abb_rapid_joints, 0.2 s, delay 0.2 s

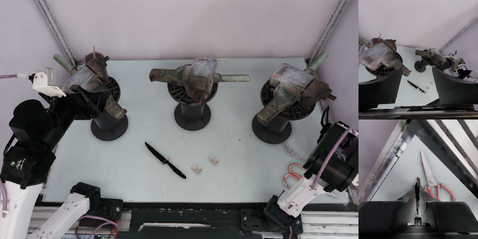R joints -39 99 52 -49 30 100, 170 -502 18, -38 -34 -86, -69 72 2, 14. L joints -13 36 64 -33 3 -23, 219 242 405, 97 -24 -8, -19 -90 40, 85. Camera -192 -49 967, 52 8 -85, 8 -100 -4
T_ROB_R: MoveAbsJ [-38.8,98.8,51.9,-49.1,30.4,100.1], vmax, fine, tool0;
T_ROB_R: g_MoveTo 14.1;
T_ROB_L: MoveAbsJ [-12.8,36.1,64.1,-33.5,3.3,-22.6], vmax, fine, tool0;
T_ROB_L: g_MoveTo 85.2;

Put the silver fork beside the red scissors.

T_ROB_R: MoveAbsJ [-38.9,99.4,52.3,-49.3,33.9,100.4], vmax, fine, tool0;
T_ROB_R: g_MoveTo 26.9;
